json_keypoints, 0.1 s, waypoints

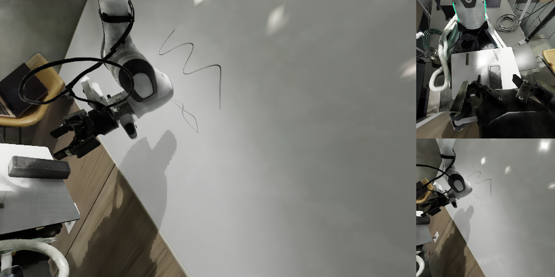R 364 51 147, -59 13 -79, 14 99 5, 89. Camera 138 -455 501, 84 49 -24, 53 -66 53
{"arm": {"points": [435.1, 36.0, 242.4, 356.1, -2.5, 144.2, 371.8, 105.3, 149.9]}}

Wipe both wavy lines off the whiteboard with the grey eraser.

{"arm": {"points": [450.5, 45.4, 223.5, 362.8, 2.4, 134.9, 377.5, 110.4, 135.1]}}
